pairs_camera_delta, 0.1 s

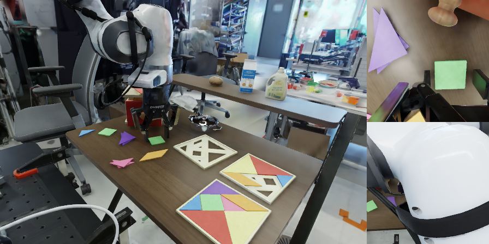R -81 45 635, -5 91 41, 91 -13 39, 60. Camera 318, 4 -91 -41

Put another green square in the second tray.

position x=+0 y=+2 z=+0 rotation rx=-0.2 ry=+0.8 rz=+0.0 grip=+1
